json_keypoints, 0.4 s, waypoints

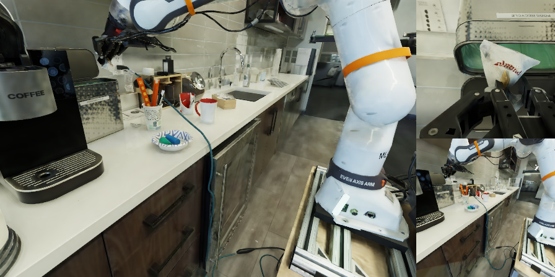R 826 187 295, 64 9 -76, -13 99 1, 24. Camera 86 637 351, 48 -77 -41, -84 -55 5
{"arm": {"points": [748.5, 176.3, 386.6, 828.4, 165.0, 295.2, 822.8, 208.6, 295.5]}}

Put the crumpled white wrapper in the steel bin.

{"arm": {"points": [817.6, 183.9, 366.5, 895.1, 184.7, 274.4, 892.5, 204.5, 274.5]}}
